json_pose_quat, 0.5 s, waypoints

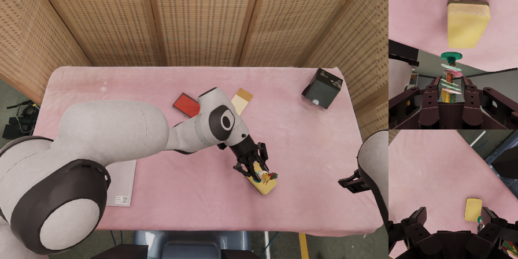R 355 -436 308, 0 0 -100, -73 68 0, 85. L 369 -250 135, -61 -60 -52, 70 -71 -1, 31. Camera 237 -19 870, 35 0 -94, 4 -100 2
{"right": {"position": [0.355, -0.436, 0.308], "rotation": [0.000, 0.398, -0.917, -0.002], "gripper": 0.085}, "left": {"position": [0.369, -0.250, 0.135], "rotation": [0.183, 0.806, 0.333, -0.453], "gripper": 0.031}}

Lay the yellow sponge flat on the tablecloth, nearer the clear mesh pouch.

{"right": {"position": [0.354, -0.436, 0.308], "rotation": [0.000, 0.395, -0.919, -0.002]}, "left": {"position": [0.380, -0.274, 0.105], "rotation": [0.217, 0.774, 0.357, -0.476]}}
